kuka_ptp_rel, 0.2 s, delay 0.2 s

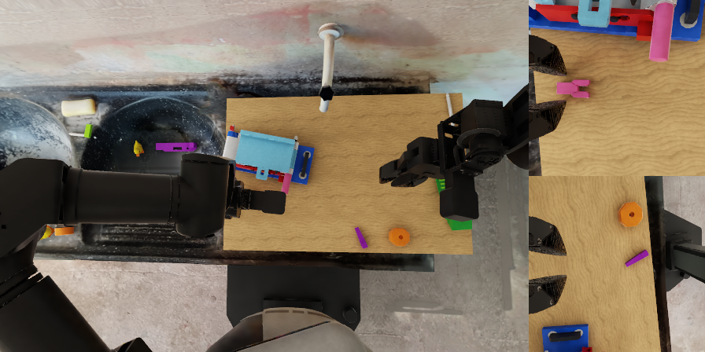R joints 82 -117 -75 -95 -10 -52 74, 356 -220 150, -22 30 -93, 19 95 26, 24. L joints 66 146 55 -128 79 62 -9, 316 137 48, 0 -1 -100, -99 11 0, 31. Camera 281 -5 890, 12 9 -99, 1 -100 -9

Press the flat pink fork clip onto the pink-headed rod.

R: GRIP(25.3)
L: PTP_REL {A1 -0.05, A2 -0.41, A3 -0.14, A4 -0.38, A5 -0.20, A6 -0.33, A7 0.25}
L: GRIP(0.0)
